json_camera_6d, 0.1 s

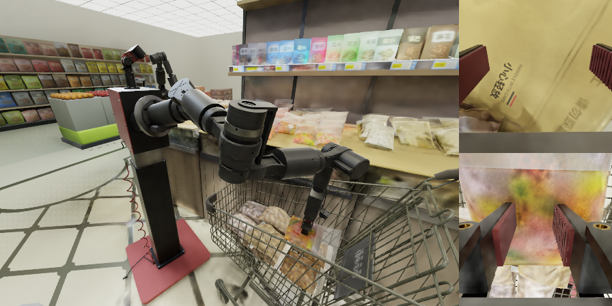R 298 305 687, 2 86 51, -54 44 -72, 31. L -397 -417 1467, 24 81 53, -4 55 -83, 86. Camera 360, 0 -91 -40
{"right": {"position": [0.298, 0.305, 0.687], "rotation": [0.839, 0.262, -0.478, -0.544, 0.439, -0.715], "gripper": 0.031}, "left": {"position": [-0.397, -0.417, 1.467], "rotation": [0.969, -0.182, -0.164, -0.037, 0.552, -0.833], "gripper": 0.086}}

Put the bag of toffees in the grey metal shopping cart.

{"right": {"position": [0.265, 0.429, 0.671], "rotation": [0.787, 0.254, -0.562, -0.616, 0.378, -0.692], "gripper": 0.000}, "left": {"position": [-0.397, -0.417, 1.467], "rotation": [0.970, -0.182, -0.164, -0.037, 0.552, -0.833], "gripper": 0.086}}
